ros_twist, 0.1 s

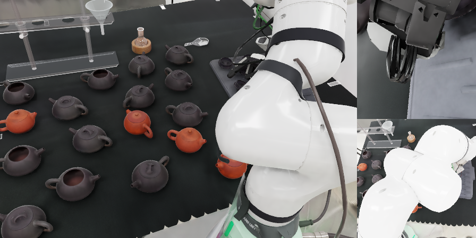R 497 -215 40, -1 80 -60, 100 0 -1, 66, tips -11 -84 261, -13 9 267, -38 -48 187, -55 -49 184, -73 -50 175. Camera -247 307 724, 66 -27 -70, -35 -94 4

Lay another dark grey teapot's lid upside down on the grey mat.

twist: {linear: {x: -0.008, y: 0.004, z: 0.010}, angular: {x: -0.04, y: -0.08, z: 0.00}}
gripper: {position: 0.072}
thumb: {thumb_x: 0.000, thumb_y: 0.000, thumb_z: 0.000}
index: {index_x: 0.002, index_y: 0.012, index_z: 0.000}
middle: {middle_x: 0.000, middle_y: 0.000, middle_z: 0.000}
ring: {ring_x: 0.000, ring_y: 0.000, ring_z: 0.000}
little: {little_x: 0.000, little_y: 0.000, little_z: 0.000}
